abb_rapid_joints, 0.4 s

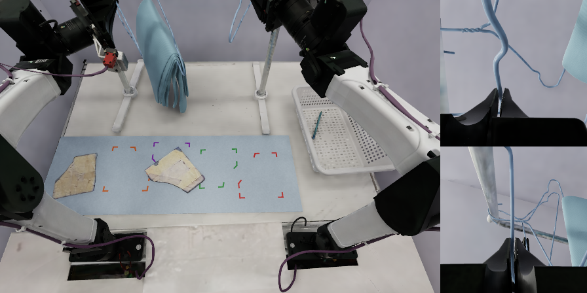R joints 18 96 87 20 -11 81, 484 -72 449, 85 49 18, 25 -8 -97, 3. L joints 8 99 79 27 60 99, 515 244 392, 61 -79 6, 23 11 -97, 3. Camera -10 7 692, 44 -3 -90, -1 -100 3
T_ROB_R: MoveAbsJ [18.4,96.3,86.6,20.4,-11.3,81.0], vmax, fine, tool0;
T_ROB_R: g_MoveTo 3.5;
T_ROB_L: MoveAbsJ [7.8,99.2,79.4,26.7,60.4,98.7], vmax, fine, tool0;
T_ROB_L: g_MoveTo 3.5;

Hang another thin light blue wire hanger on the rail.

T_ROB_R: MoveAbsJ [18.1,97.0,86.4,18.5,-10.7,81.2], vmax, fine, tool0;
T_ROB_R: g_MoveTo 0.0;
T_ROB_L: g_MoveTo 0.0;
